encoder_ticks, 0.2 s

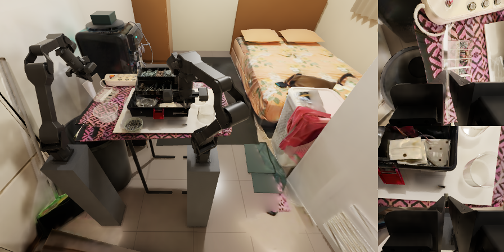R joints 32 60 58 -75 7 26, 171 -231 131, 25 1 -97, 8 -100 1, 4. L joints 10 127 120 -78 20 21, 450 331 92, 13 -32 -94, -23 -93 28, 1. Camera -462 -249 628, 71 0 -70, 1 -100 0
2407,2728,2708,1193,2130,2345,4,2161,3495,3416,1155,2273,2291,1

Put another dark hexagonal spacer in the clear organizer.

2413,2752,2726,1208,2127,2337,0,2161,3495,3416,1155,2273,2291,0
